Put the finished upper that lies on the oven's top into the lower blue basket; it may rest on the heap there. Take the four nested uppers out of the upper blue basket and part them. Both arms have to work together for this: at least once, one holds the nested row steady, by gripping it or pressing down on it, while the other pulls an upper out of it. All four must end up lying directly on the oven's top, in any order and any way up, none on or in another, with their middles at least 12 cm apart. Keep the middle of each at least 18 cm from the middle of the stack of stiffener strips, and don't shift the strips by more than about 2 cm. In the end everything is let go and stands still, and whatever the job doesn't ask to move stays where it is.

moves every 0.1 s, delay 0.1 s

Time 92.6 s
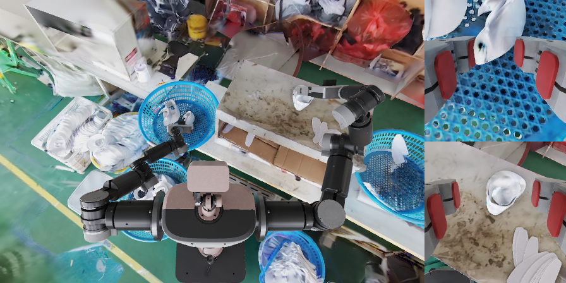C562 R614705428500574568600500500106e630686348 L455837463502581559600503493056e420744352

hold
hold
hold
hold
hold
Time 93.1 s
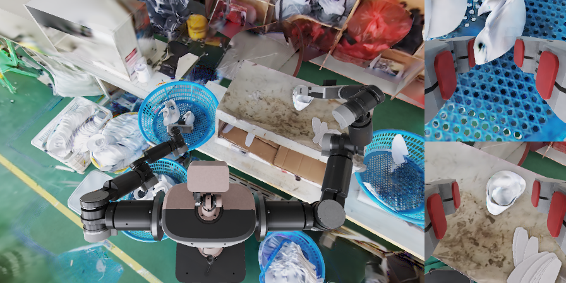C562 R614705428500574568600500500106e630686348 L455837463502581559600503493056e419745352

L500494498
L500488496
L500487496
L499489495
L500488496
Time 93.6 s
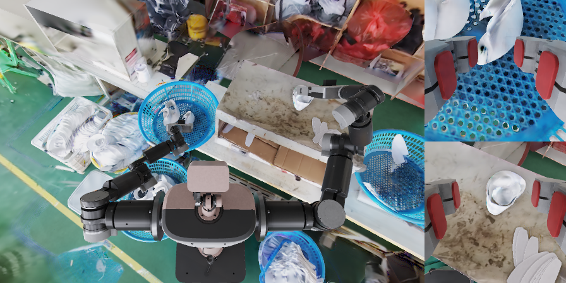C562 R614705428500574568600500500106e630686348 L455833462502581559600503493056e417747352

L500488495
L500487495
L500488496
L500488496500500500540
L500488496500500500540
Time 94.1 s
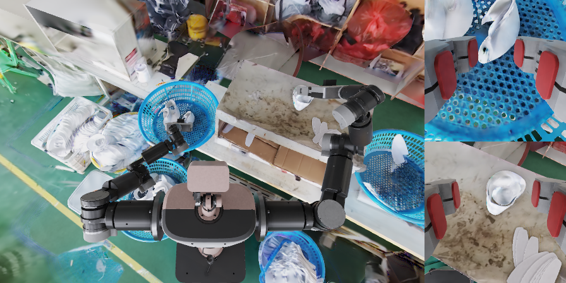C562 R614705428500574568600500500106e630686348 L455826459502581559600503493068e415749351

L501488495500500500526
L500487495500500500513
L500487496
L500491497
L501496499
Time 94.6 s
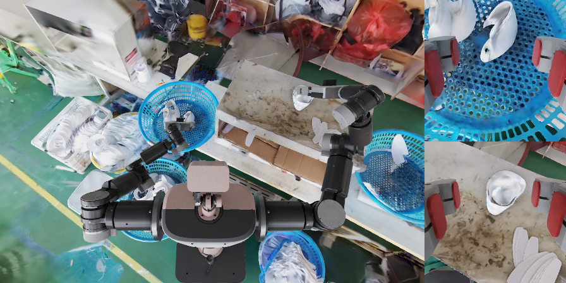C562 R614705428500574568600500500106e630686348 L455819457502581559600503494106e414749351

hold
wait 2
L501501506503504501486
L503501512505508501486
L503502512505509501500
L501501507503505501500
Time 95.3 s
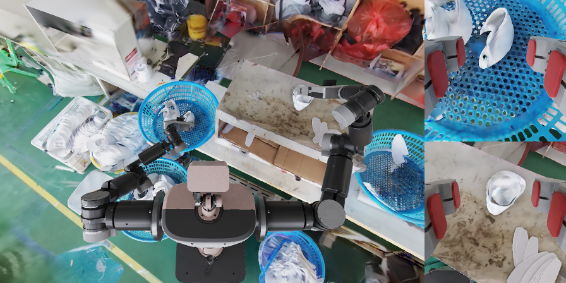C562 R614705428500574568600500500106e630686348 L456819460506578562599504486093e411751350

L501502507503505501486
L503501511504508501488
L502501512505509502505
L500501508503505501500e498506496
L501502507503505501487e498505496
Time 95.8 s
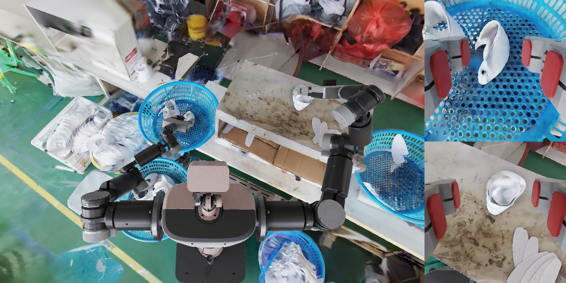C562 R614705428500574568600500500106e630686348 L458819465512573567596508474079e406753350

L504502511504508501489
L502502513505509502500
L501500508503505501500
L501501507503506501486
L503501512505509501487
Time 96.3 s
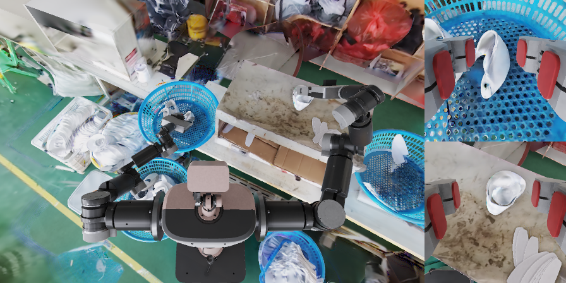C562 R614705428500574568600500500106e630686348 L460820470520569570592512462057e403754349

L501502513505509502500
L500501507503504501505
L501502508503504500489
L503505511503507501487
L502505512504507501500
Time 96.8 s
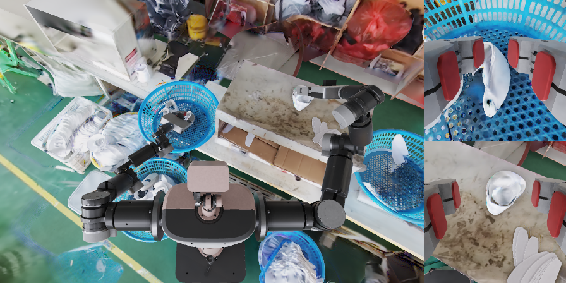C562 R614705428500574568600500500106e630686348 L461822475529564571585517451037e400754350

L501508509502503500500e508498501
L501511506
L502510504
L502510505500500500495
L502512505
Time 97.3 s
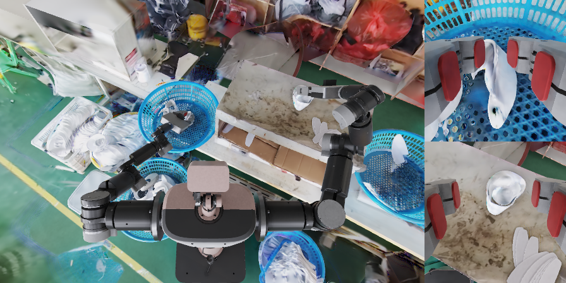C562 R614705428500574568600500500106e630686348 L462827478531563571583519447031e404751351

L502510504500500500507
L501504502500500500478
L500500501500500500477
hold
L500500500500500500508
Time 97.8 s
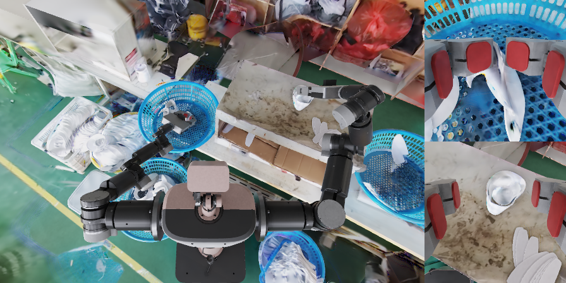C562 R614705428500574568600500500106e630686348 L462830480531563571583519447007e408749352

hold
hold
hold
hold
hold
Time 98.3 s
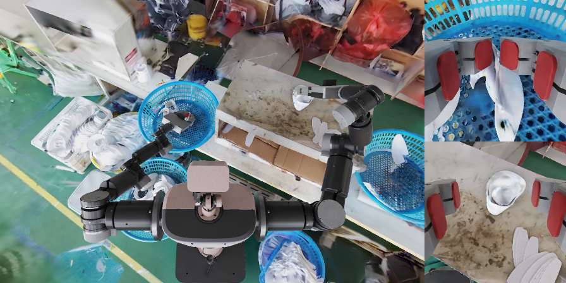C562 R614705428500574568600500500106e630686348 L463830480532563571583519447011e408748352

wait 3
L500500494
L500500488499501501500
L500499486
L497501486499501501500
L499501491
L500501491499501500500
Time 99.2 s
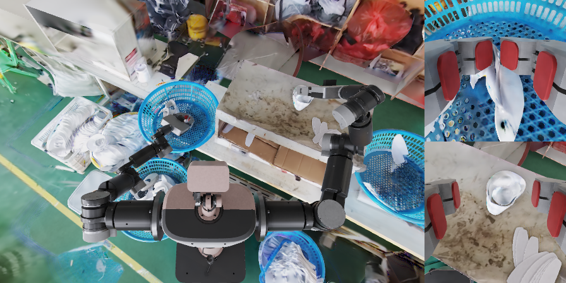C562 R614705428500574568600500500106e630686348 L462829475531564570582519446010e402754349

L500500487498501501500
L499501486
L499500486
L499501491499501500500
L500501491
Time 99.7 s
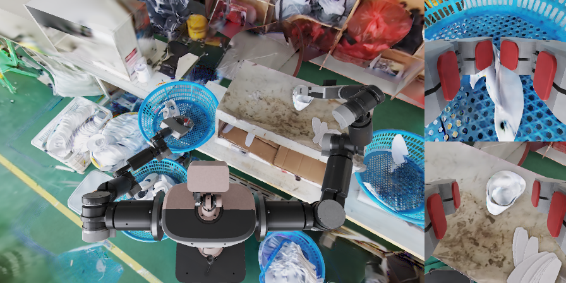C562 R614705428500574568600500500106e630686348 L462829469531565569581519445010e397758346

L499500488499501501500
L499501486
L499500486499501501500
L499500491
L500500491499501500500
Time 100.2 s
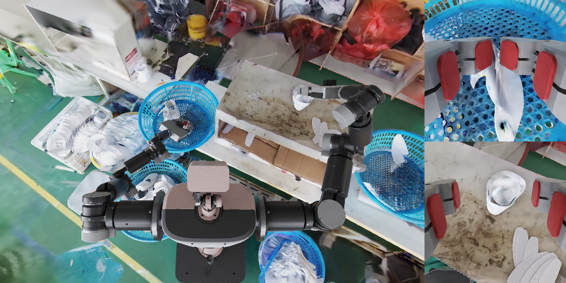C562 R614705428500574568600500500106e630686348 L461829463532567567580519443010e393760344

L500501487e499507493
L499501487498501501500e500509491
L499501486
L500500491
L499501496500500500532
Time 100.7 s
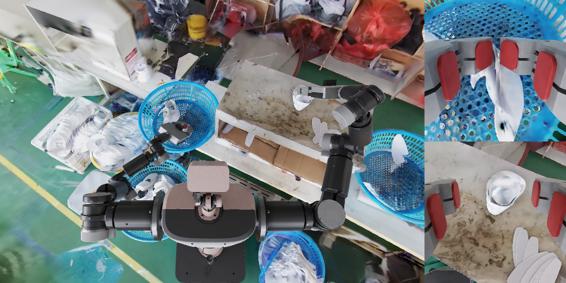C562 R614705428500574568600500500106e630686348 L461829456533569565579518441010e392763341

L500500500500500500532
L500500500500500500509
hold
hold
hold
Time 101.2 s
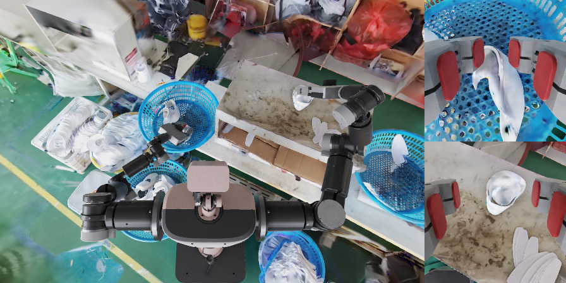C562 R614705428500574568600500500106e630686348 L461829456532569565579518441039e391763340

hold
hold
hold
hold
hold
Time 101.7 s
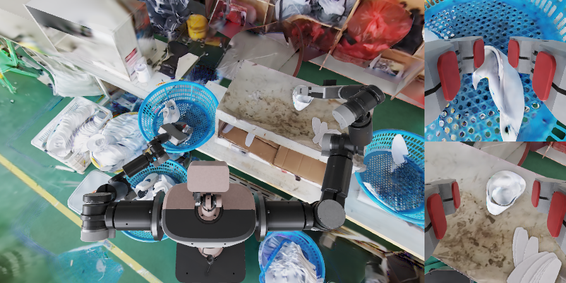C562 R614705428500574568600500500106e630686348 L461829456532569565579518441038e391763340

hold
hold
hold
hold
hold
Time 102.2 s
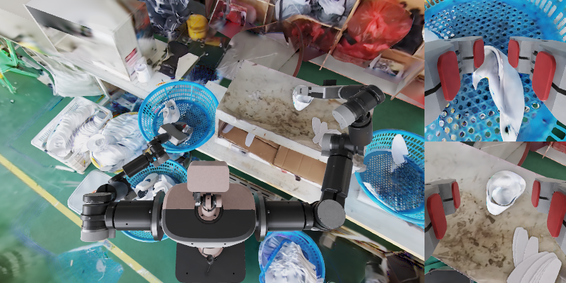C562 R614705428500574568600500500106e630686348 L461829456532569565579518441039e391763340

hold
hold
hold
hold
hold
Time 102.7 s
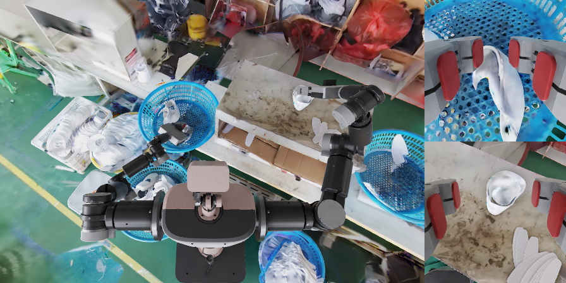C562 R614705428500574568600500500106e630686348 L461829456532569565579518441041e391763340

hold
hold
hold
hold
hold
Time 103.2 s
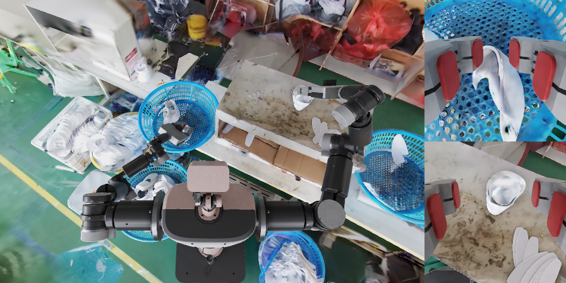C562 R614705428500574568600500500106e630686348 L461829456532569565579518441041e391763340

hold
hold
hold
hold
hold
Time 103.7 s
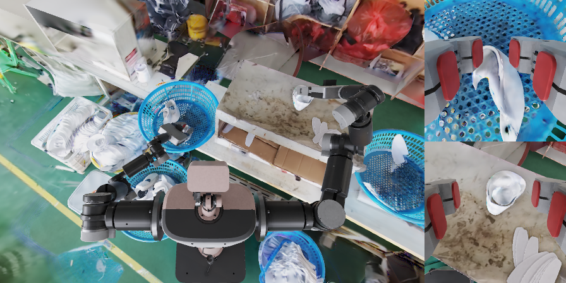C562 R614705428500574568600500500106e630686348 L461829456532569565579518441042e391763340

hold
hold
hold
hold
hold
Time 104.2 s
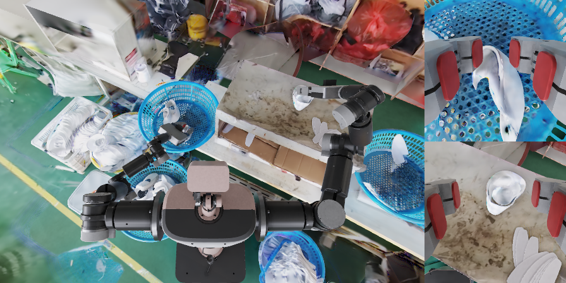C562 R614705428500574568600500500106e630686348 L461829456532569565579518441043e391763340

hold
hold
hold
hold
hold
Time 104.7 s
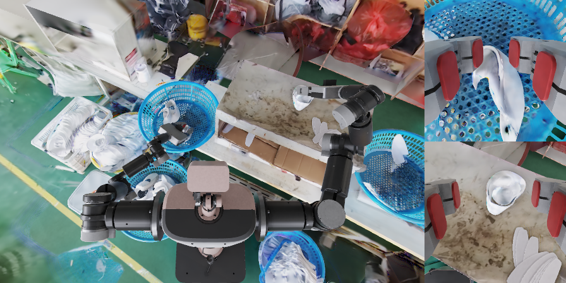C562 R614705428500574568600500500106e630686348 L461829456532569565579518441042e391763340

hold
L499494499
L499489497
L499487496
L499487496
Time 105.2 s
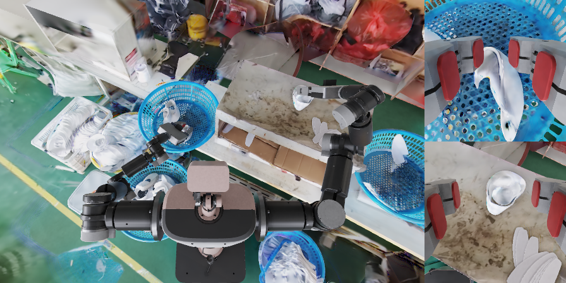C562 R614705428500574568600500500106e630686348 L460827455532569565579519441041e390763340

L499490497
L497493494497499501519
L494494490494499502521
L495494490494499501506
L496494491495499501500e506496505
